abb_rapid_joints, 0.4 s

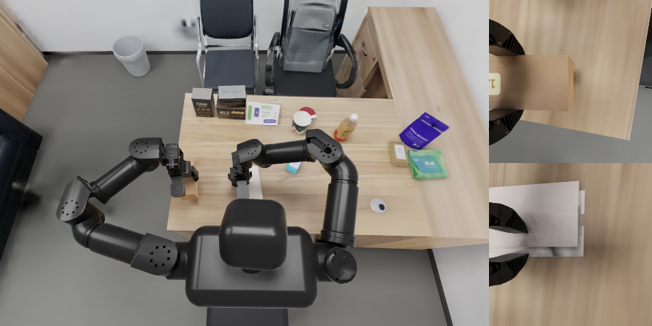R joints 77 -168 -62 -99 2 -12 63, 346 43 31, -1 -1 -100, -12 99 -1, 28. L joints -90 74 -93 -117 -11 -40 -82, 336 278 101, 0 0 -100, -12 99 0, 61. Camera -13 19 1112, 39 1 -92, 2 -100 0
T_ROB_R: MoveAbsJ [77.2,-168.1,-62.1,-98.9,2.2,-11.9,63.1], vmax, fine, tool0;
T_ROB_R: g_MoveTo 28.3;
T_ROB_L: MoveAbsJ [-89.6,74.2,-92.6,-116.6,-10.6,-40.3,-82.1], vmax, fine, tool0;
T_ROB_L: g_MoveTo 61.5;

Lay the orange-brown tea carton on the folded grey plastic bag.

T_ROB_R: MoveAbsJ [71.3,-155.4,-65.1,-106.5,0.9,-18.6,67.5], vmax, fine, tool0;
T_ROB_R: g_MoveTo 49.6;
T_ROB_L: MoveAbsJ [-89.0,62.0,-92.6,-121.4,-9.1,-23.2,-84.4], vmax, fine, tool0;
T_ROB_L: g_MoveTo 47.9;
